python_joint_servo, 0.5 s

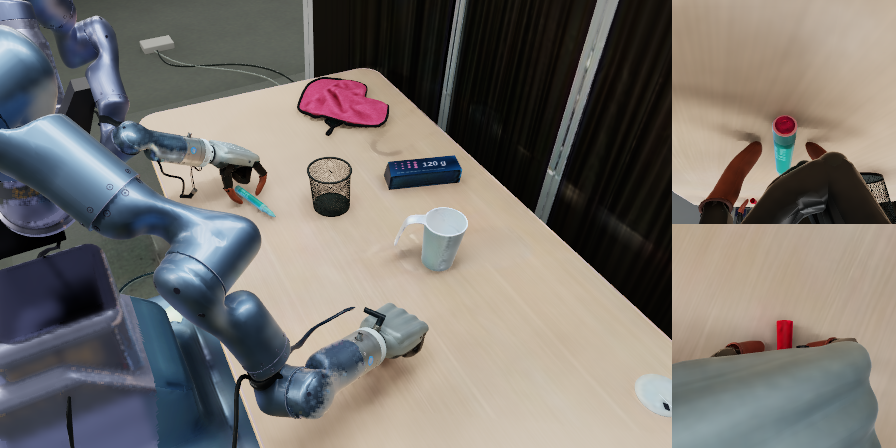R joints 34 -102 -10 -31 -96 55 26, 405 -272 10, -15 42 -90, 91 40 4, 39, tips -7 96 119, -18 128 143, -21 86 87, -36 86 75, -51 88 65. L joints -31 -116 -12 -84 29 83 44, 331 205 9, 21 -57 -80, 93 36 -1, 38, tips 27 89 118, 47 123 137, 40 78 84, 51 81 67, 66 79 55. Camera 107 -793 812, 30 69 -66, 92 -40 0
right.servo_j([0.599, -1.776, -0.171, -0.540, -1.675, 0.951, 0.455])
right.gripper.move(0.039)
right.move_thumb(-0.007, 0.096, 0.119)
right.move_index(-0.018, 0.128, 0.143)
right.move_middle(-0.021, 0.086, 0.087)
right.move_ring(-0.036, 0.086, 0.075)
right.move_little(-0.051, 0.088, 0.065)
left.servo_j([-0.536, -2.031, -0.213, -1.471, 0.514, 1.445, 0.771])
left.gripper.move(0.038)
left.move_thumb(0.027, 0.089, 0.118)
left.move_index(0.047, 0.123, 0.137)
left.move_middle(0.040, 0.078, 0.084)
left.move_ring(0.051, 0.081, 0.067)
left.move_little(0.066, 0.079, 0.055)

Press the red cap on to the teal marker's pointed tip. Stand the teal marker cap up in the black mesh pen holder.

right.servo_j([0.601, -1.771, -0.164, -0.565, -1.664, 0.931, 0.434])
right.gripper.move(0.000)
right.move_thumb(-0.005, 0.101, 0.109)
right.move_index(-0.018, 0.116, 0.140)
left.servo_j([-0.537, -2.036, -0.211, -1.461, 0.514, 1.439, 0.765])
left.gripper.move(0.000)
left.move_thumb(0.023, 0.094, 0.110)
left.move_index(0.045, 0.112, 0.134)
